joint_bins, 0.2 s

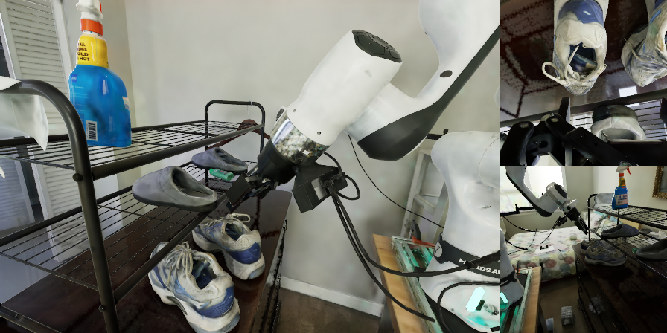R joints 30 -12 -2 -147 -60 147 97, 480 185 202, 55 -22 -81, 36 93 -1, 88. Camera 324 578 404, 34 -90 -28, -93 -37 4

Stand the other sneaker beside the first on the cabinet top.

done
